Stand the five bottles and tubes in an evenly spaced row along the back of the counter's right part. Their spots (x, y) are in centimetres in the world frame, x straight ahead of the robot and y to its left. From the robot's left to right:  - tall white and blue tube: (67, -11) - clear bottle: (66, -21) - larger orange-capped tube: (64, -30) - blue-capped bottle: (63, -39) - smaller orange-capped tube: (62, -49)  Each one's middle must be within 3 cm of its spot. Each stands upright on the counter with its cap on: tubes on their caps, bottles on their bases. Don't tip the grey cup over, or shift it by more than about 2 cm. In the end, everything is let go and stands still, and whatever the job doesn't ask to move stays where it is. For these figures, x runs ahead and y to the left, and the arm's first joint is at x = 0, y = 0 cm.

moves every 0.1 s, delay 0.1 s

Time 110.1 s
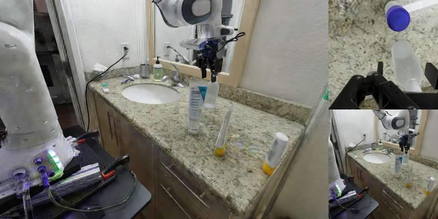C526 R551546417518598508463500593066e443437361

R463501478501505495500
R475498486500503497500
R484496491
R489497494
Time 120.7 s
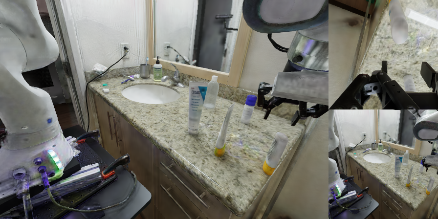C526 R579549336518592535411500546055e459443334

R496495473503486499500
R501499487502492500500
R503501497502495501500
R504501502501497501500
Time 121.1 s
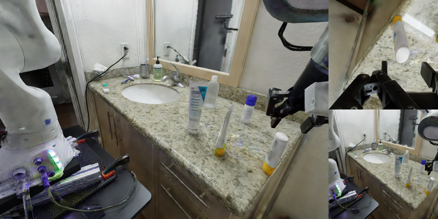C526 R576548326515591539406501533055e459443330

R504500503
R504499501
R503499500
R502500499
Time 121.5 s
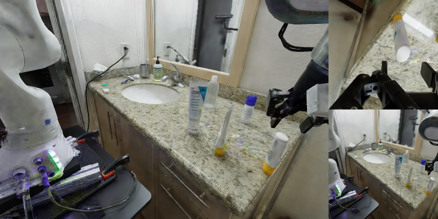C526 R576548327514591540405501532055e460444330

R502500498
R501501498
hold
hold
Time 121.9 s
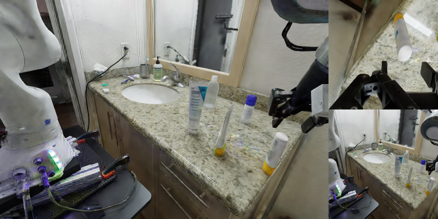C526 R577548327513591540405500531055e461445329

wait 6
R498512500500503500500
R497525501500505500500
R497538501500505500500
R498547502500505500500
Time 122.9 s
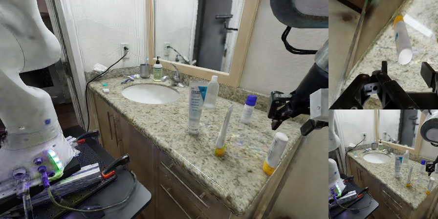C526 R577551326513591540405499532055e462446329

R500541503500504499494
R501531504500503498494
R502517504500501498460
R502507504500501497460
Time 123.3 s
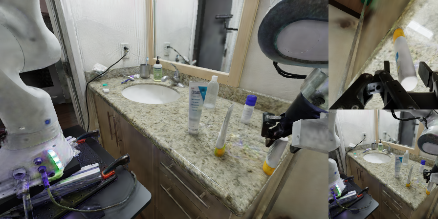C526 R576562326512591539406497535048e465449328

R502502504500501497460
R502500504500501497463
R502495504500501497471
R502489504500501497476
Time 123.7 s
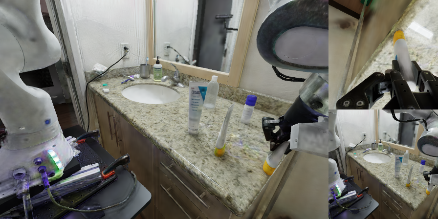C526 R576563326512591539406497535024e466449328

R502482507500501497476
R504476510501501498476
R503478509
R501483508
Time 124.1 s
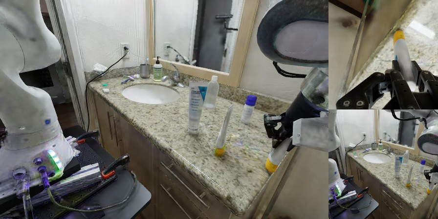C526 R578561327514591539406499535024e465448329

R499489506
R498493505
R498495504
R498496503
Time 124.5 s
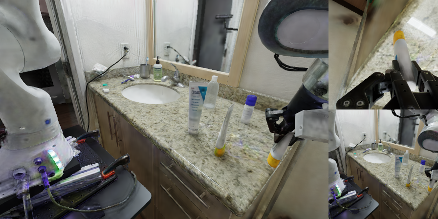C526 R578558328515591540406500535024e464447329

R498497502
R498499501
R498500500
R498501499
